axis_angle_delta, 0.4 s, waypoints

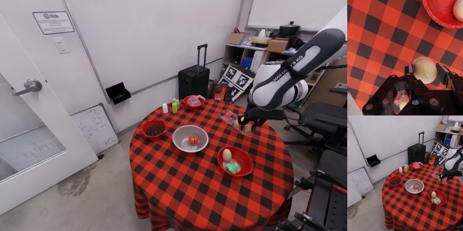R 487 -178 118, -2 2 -100, 79 61 0, 43. Camera 359 437 644, 59 -51 -63, -68 -73 -5

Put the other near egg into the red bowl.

position: -2.6 8.7 1.0; rotation: -0.04 -0.01 -1.00 33.4; gripper: 0.2
